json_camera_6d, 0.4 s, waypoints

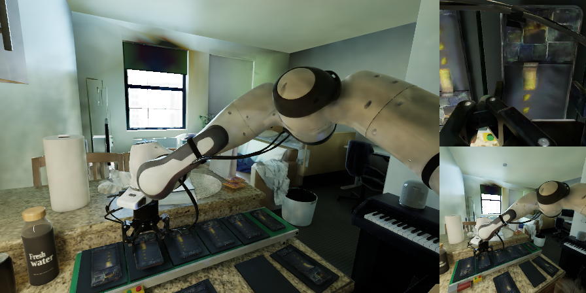R -236 326 688, -5 98 18, 89 -4 46, 76. Camera 547, 4 -98 -20
{"arm": {"position": [-0.236, 0.326, 0.688], "rotation": [-0.456, -0.181, 0.872, 0.889, -0.036, 0.457], "gripper": 0.076}}

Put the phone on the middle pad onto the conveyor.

{"arm": {"position": [-0.240, 0.343, 0.704], "rotation": [-0.476, -0.184, 0.860, 0.879, -0.063, 0.473], "gripper": 0.062}}
